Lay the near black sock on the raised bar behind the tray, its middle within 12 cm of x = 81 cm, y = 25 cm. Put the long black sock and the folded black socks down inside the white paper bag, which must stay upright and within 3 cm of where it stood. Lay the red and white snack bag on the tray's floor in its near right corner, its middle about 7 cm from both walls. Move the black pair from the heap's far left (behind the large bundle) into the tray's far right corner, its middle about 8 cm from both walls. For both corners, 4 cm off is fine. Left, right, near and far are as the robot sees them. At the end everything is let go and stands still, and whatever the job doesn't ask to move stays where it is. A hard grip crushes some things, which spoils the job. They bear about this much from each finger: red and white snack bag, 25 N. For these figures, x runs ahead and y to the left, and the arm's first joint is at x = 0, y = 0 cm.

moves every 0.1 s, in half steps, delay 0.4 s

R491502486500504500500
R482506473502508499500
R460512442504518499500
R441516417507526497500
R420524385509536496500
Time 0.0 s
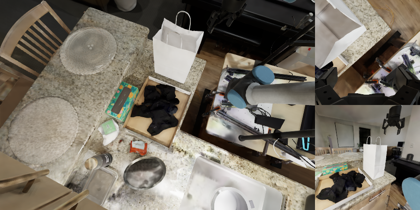C574 R573630378500600502591499541085

R405530361509544496500
R393540348512548494500
R385546340515552495500
R381558341517554496500
R378566343521556497500
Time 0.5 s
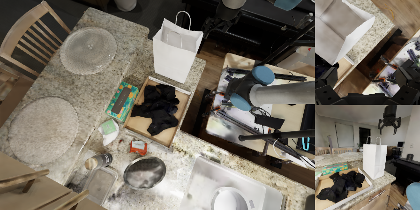C574 R566631369501600505595498531085

R374582350525558498500
R373594356527560498500
R372608368531560499478
R373618376533560499478
R372630388537558500478
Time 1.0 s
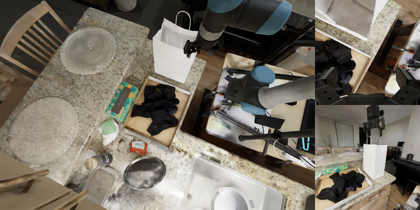C574 R549638346506599511600494504085

R374640397539558501490
R374646405539558501493
R377650410541558501500
R377652412541556501500
R378654414541556501500
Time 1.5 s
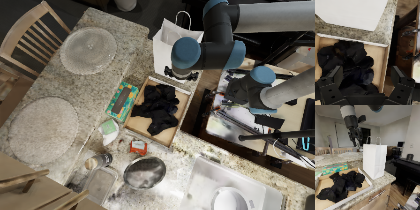C574 R530654327512596524596495472066

R385658422541554499500
R391662428539554499500
R422660455533544499500
R449656480527536500500
R477630501518524500500
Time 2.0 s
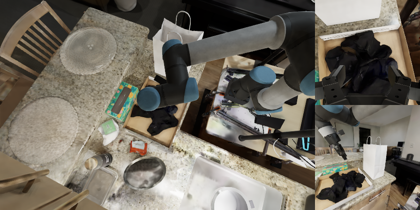C574 R510675314521590539583504445063

R497606514511514498500
R503572513506508499500
R506546512
R506528508
R505516505
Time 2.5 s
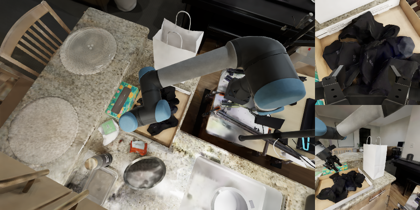C574 R499697308530583547569515429063

R505512503
R505508503
R503506503
hold
hold
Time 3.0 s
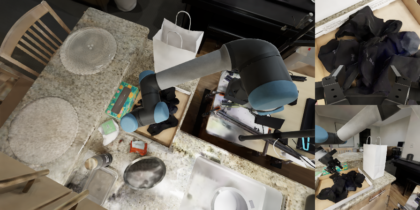C574 R499704309531582548567516428063

hold
hold
hold
hold
hold
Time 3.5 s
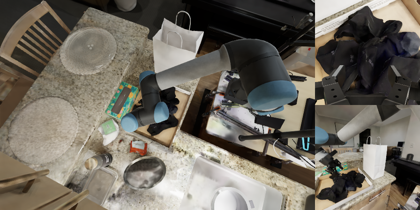C574 R500705310532582548567516428063

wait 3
R503506505
R508516510
R509522512
R514528518
R516532520
R517534522
R517534524
R514526520
R512526519
R512524517
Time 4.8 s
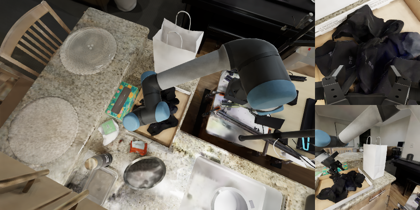C574 R501709311532582548567516428063

R512524517
R512524517
R511522515
R511520515
R509518514
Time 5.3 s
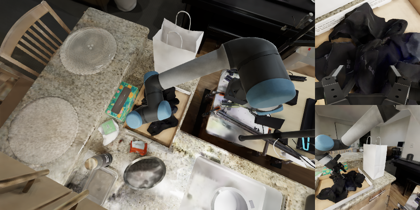C574 R503713314532582548567516428063

R509516512
R509514512
R507514512
R508512510
R506510510
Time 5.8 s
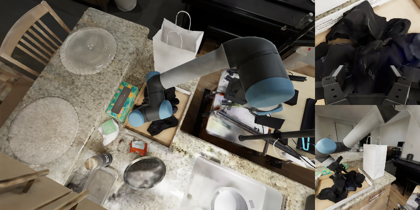C574 R505717317532582548567516428063

R506510508
R506510508
R505506505
R505506505
R505506505
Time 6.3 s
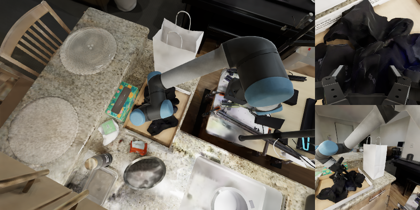C574 R506719318532582548567516428063

R505506505
R505506505
R505506505
R503506505
R503506505
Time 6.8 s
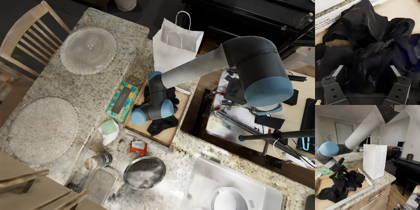C574 R506721319532582548567516428063

R503506505
R505508505
R505508505
R505508505
R505508505
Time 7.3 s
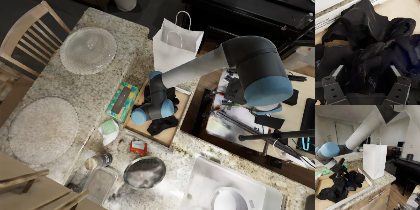C574 R507722319532582548567516428063

R505506505500500500460
R503506505500500500460
R503504503500500500460
R503502503
R504502501500500498460
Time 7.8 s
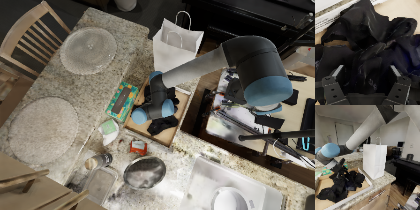C574 R507722320532582548567516428063

R502502500500500498463
R502502500500500500464
R502502500500500500464
R500502500500500500464
hold
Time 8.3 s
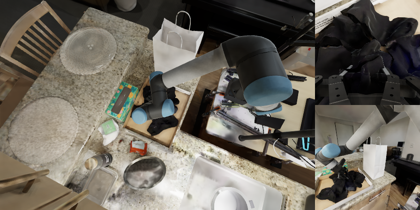C574 R507723320532582548567516428035

hold
hold
hold
hold
hold
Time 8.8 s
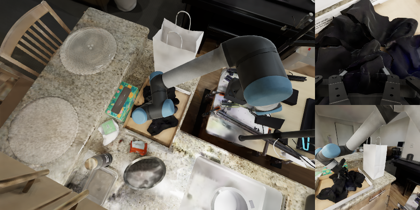C574 R507723320532582548567516428035

hold
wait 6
R500480500
R500462500
R500426500
R500394500
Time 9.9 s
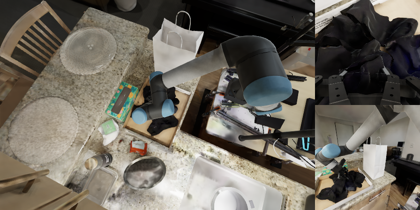C574 R507723320532582548567516428035

R498366500
R500348500
R500336502495496503490
R501330504493494504490
R500314508485486505490
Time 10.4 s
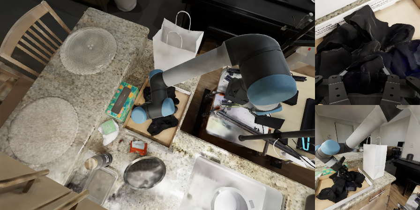C574 R508717320533582548568515428035

R502302511478478507490
R503290515472472508490
R505282515467466511490
R506278518465464510490
R508276518464462512490
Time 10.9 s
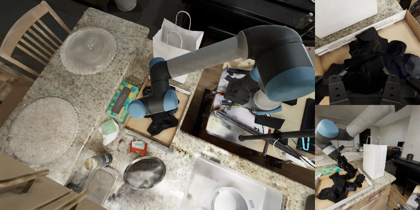C574 R507693321531583546569514429035

R508274518462460512490
R508274518462460512490
R508272518462460512490
R508272518462460512490
R511272523462460514490
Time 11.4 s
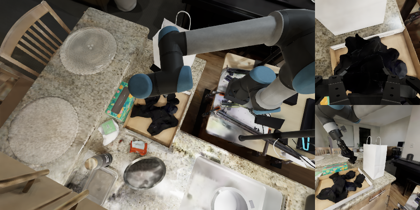C574 R507662323520591536580506440035

R515274526462460514490
R524284549464462512490
R531292569464464512490
R546324605471468510490
R559352635475474509490
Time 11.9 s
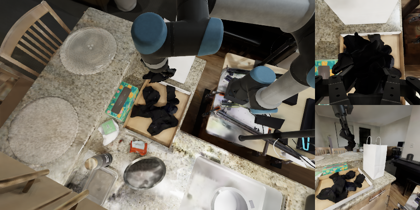C574 R508629326509598520591500458035

R569396662482482506490
R578432680488488506490
R581462691493492504490
R584482696497496503490
R582494687
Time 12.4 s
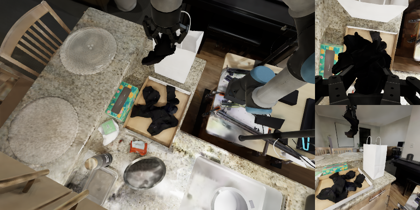C574 R512601338503600504597498474035

R576500676
R564502642
R551502610
R535500572
R521498542
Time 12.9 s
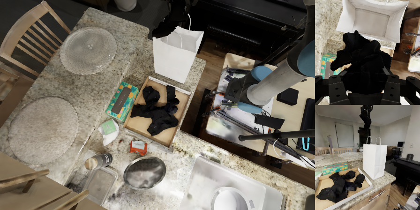C574 R523595367501600500598499479035

R513498522
R508498508
R505498503
R504498499
hold
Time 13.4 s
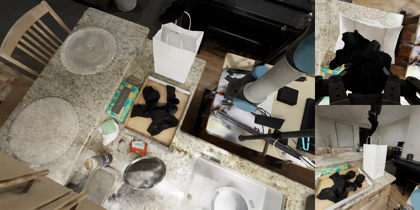C574 R530596383501600500598499479035

hold
hold
hold
hold
hold
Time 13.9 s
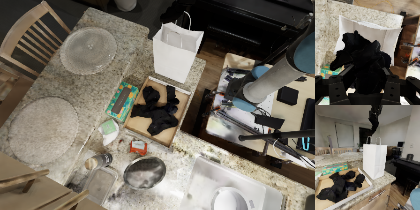C574 R531596384501600500598500479035

hold
R498512501
R498524501
R497536503
R500530502
R500534502
R500538502500502500490
R500542502
R499546504
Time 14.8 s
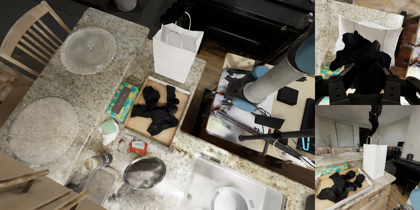C574 R531598384500600500598500479035

R499548504
R501550504
R501542502
R501542502
R501542502
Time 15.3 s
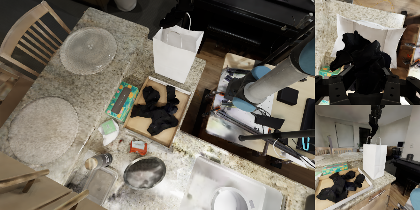C574 R530604384500600500598500478035

R500544502
R500546502
R500548500
R500550500
R502550500
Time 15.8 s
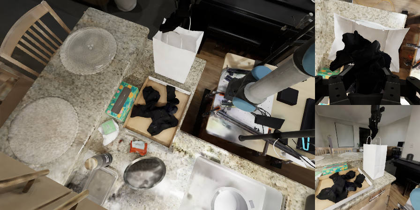C574 R530610384500600500598500478035

R502542500
R502542500
R500542500
R500546500
R500548500
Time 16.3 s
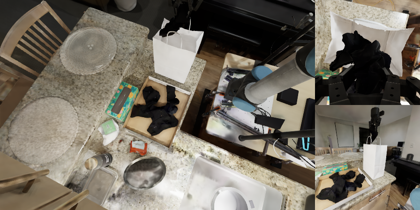C574 R530618384500600500598500478035

R500550500
R500550500
R500550500
R500540500
R500540500
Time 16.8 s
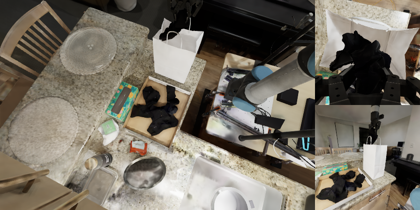C574 R530624384500600500598500478035

R500540500
R500544500
R500546500
R502548500
R502550500
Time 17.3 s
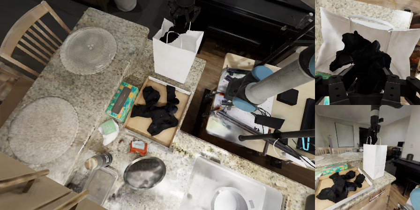C574 R530631384500600500598500478035

R502550500
R500540500
R500540500
R500540500
R500544500
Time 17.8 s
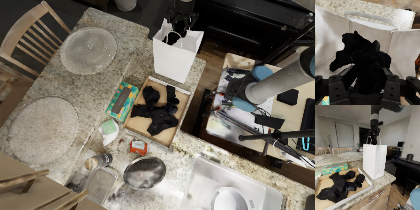C574 R530638384500600500598500478035

R500548500
R500548500
R500550500
R500550500
R500544500
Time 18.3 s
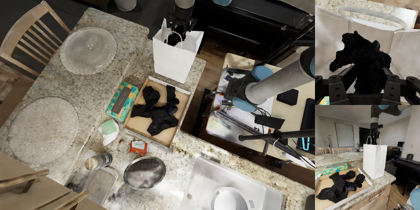C574 R530644384500600500598500478035

R500544500
R500546500
R500550500
R500552502
R500554502
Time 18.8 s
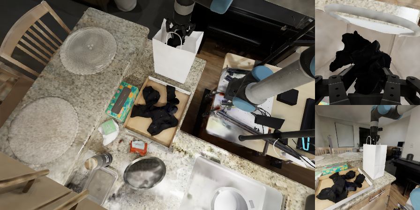C574 R530651384500600501598500478035

R500554502
R500554500
R500546500
R500546500
R500546500
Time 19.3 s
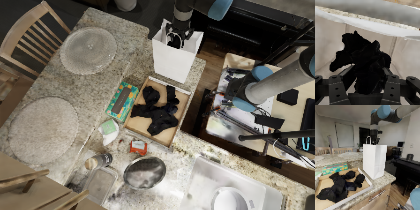C574 R531658384500600501598500478035

R500550502
R500552502
R500554502
R500554500
R500550500
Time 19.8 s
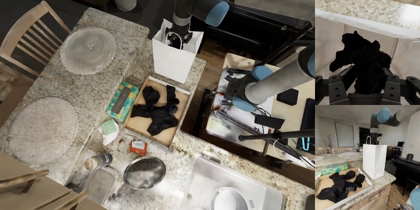C574 R531664384500600501598500478035

R500550500
R500552500
R500554500
R500554500
R500554500
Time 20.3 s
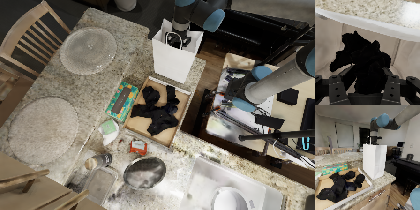C574 R530671384500600501598500478035

R500554500
R500552500
R500550500
R500548500
R500544500
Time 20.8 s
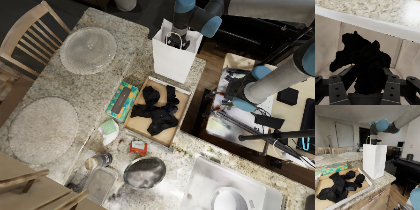C574 R530678384500600501598500478035

R500542500
R500538500
R500536500
R500534500
R502530500
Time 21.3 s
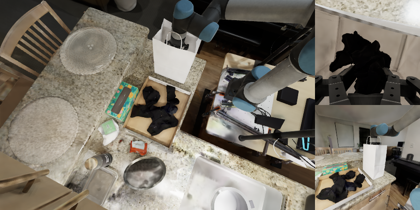C574 R530685384500600501598500478035

R502528500
R502526500
R500524500
R500520500
R500518500
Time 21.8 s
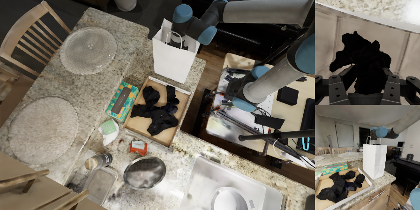C574 R530690384500600501598500478035

R500518500
R500516500
R500516500
R502516500
R502516500
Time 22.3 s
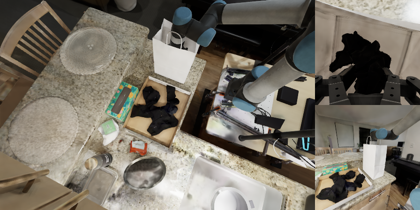C574 R530692384500600501598500478035

R502514500
R500514500
R500514500
R500514500
R500514500
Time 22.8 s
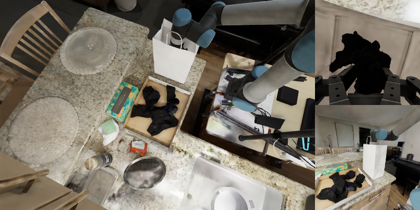C574 R530694384500600501598500478035

R500514500
R502514500
R502512500
R502510500498502500520
R500508500498502500520
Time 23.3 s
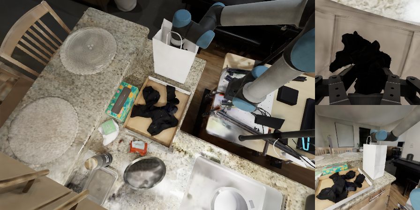C574 R530695384500600501597500478035

R500508500498502500520
R500506500498500500520
R500504500500500500514
hold
hold
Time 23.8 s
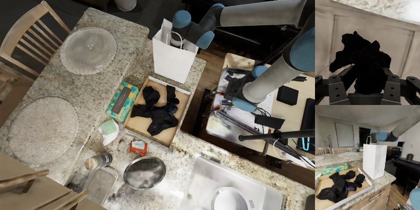C574 R530696384500600500597500477038

hold
hold
hold
hold
hold
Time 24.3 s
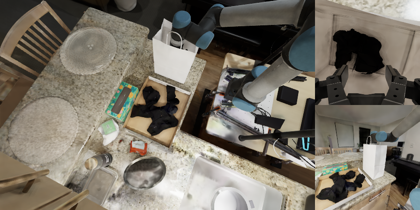C574 R530697384500600500597500477055

hold
hold
hold
hold
R500482500
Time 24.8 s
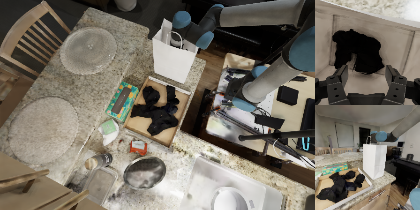C574 R530697384500600500597500477055

R500464500
R500424500
R500392502
R500352502
R500322502
R500300500
R500288500
R500282500
R502280500
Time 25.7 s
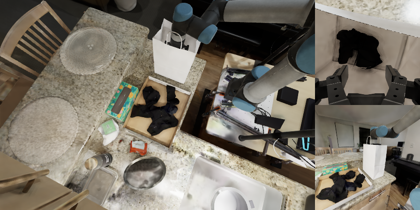C574 R531686384500600500597500477055

R502278500
R502276499
R497282485
R490286471
R472334428
